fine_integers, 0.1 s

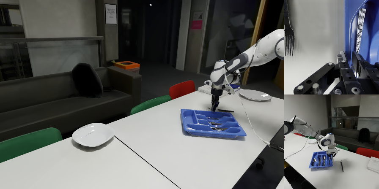R 657 -228 62, 0 1 -100, -67 74 1, 17. Camera 81 898 615, 72 -59 -37, -63 -78 3
65735,-22839,6183,-11217,29249,175,1735

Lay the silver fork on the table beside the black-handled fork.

64336,-21308,7561,-11046,29398,8,1787
